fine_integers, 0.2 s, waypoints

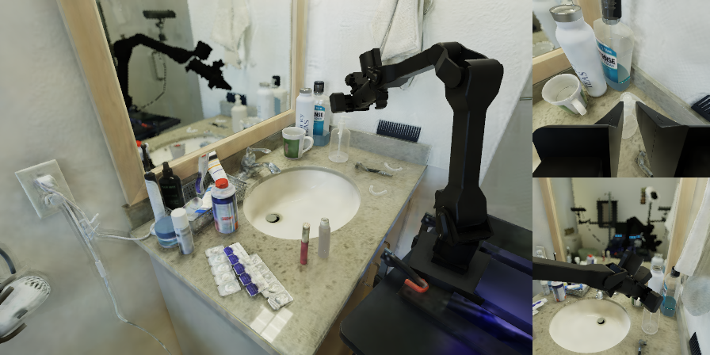R 412 -347 212, 62 -52 -59, -64 -77 0, 14. Camera 44 577 509, 54 -67 -51, -79 -62 -2
41169,-34747,21237,24035,-8790,12172,1370

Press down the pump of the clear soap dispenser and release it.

42136,-35611,20957,24035,-8784,12178,0
